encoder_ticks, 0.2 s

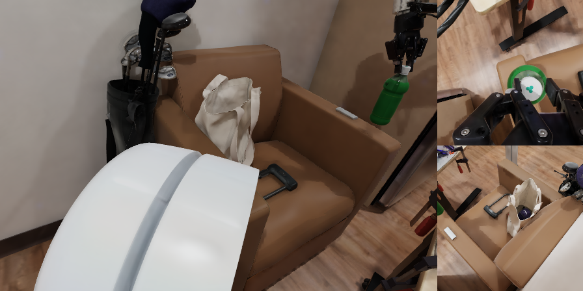R joints -36 19 1 -106 -7 102 -1, 403 -319 250, -39 14 -91, 51 86 -9, 39. Camera 279 680 482, 53 -60 -60, -70 -71 9
1641,2262,2055,839,1969,3204,2041,39

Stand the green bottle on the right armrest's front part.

1616,2228,2044,750,1927,3295,1930,0
